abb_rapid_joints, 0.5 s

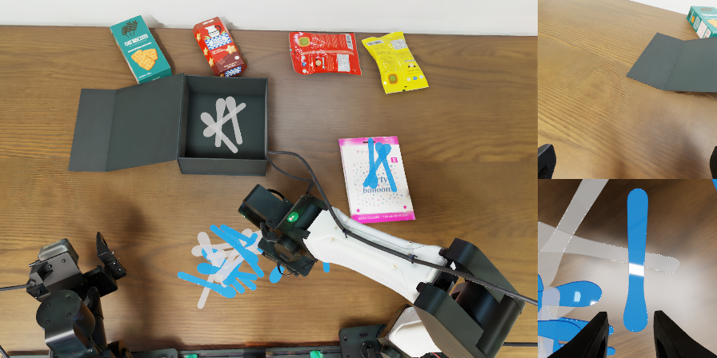R joints 46 93 52 -49 0 84, 181 -65 50, 0 1 -100, -61 -79 -1, 28. L joints 11 1 7 -29 -3 -7, 211 304 135, 89 25 -39, 30 -95 8, 90. Camera 31 45 924, 33 -10 -94, -11 -99 7
T_ROB_R: MoveAbsJ [46.4,92.5,51.8,-48.7,-0.4,84.2], vmax, fine, tool0;
T_ROB_R: g_MoveTo 28.1;
T_ROB_L: MoveAbsJ [10.6,0.9,6.8,-29.1,-3.4,-7.1], vmax, fine, tool0;
T_ROB_L: g_MoveTo 89.6;

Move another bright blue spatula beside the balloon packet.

T_ROB_R: MoveAbsJ [46.8,98.1,46.9,-40.2,0.1,84.5], vmax, fine, tool0;
T_ROB_R: g_MoveTo 28.2;
